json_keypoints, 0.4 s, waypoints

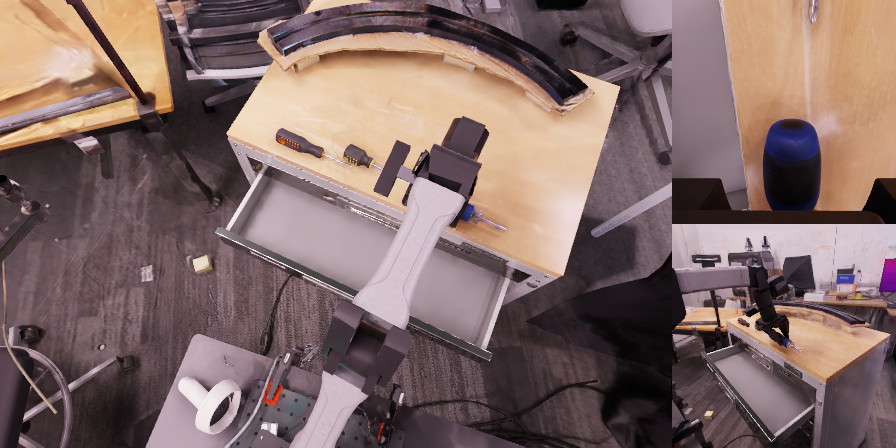R 534 -58 29, 30 0 -95, 95 -1 30, 33. Camera 168 -5 770, 30 17 -94, 44 -90 -2
{"arm": {"points": [497.4, -57.5, 143.5, 508.5, -57.4, 21.2, 558.7, -58.0, 37.0]}}

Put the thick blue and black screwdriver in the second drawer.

{"arm": {"points": [425.2, -66.4, 187.5, 456.0, -66.1, 70.3, 487.0, -65.9, 83.3]}}
